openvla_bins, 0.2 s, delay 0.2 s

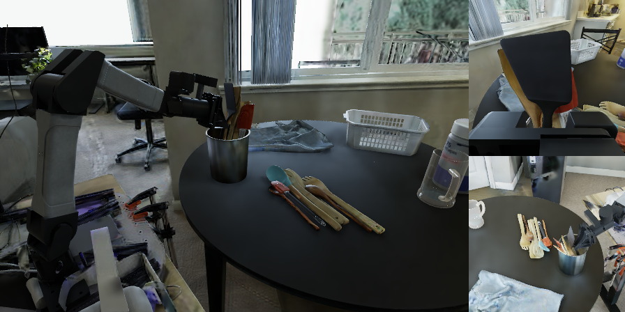R -36 -100 916, 73 -1 68, 64 33 -69, 15. Camera 498, -1 -89 -45

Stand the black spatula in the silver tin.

128 128 128 128 128 128 125
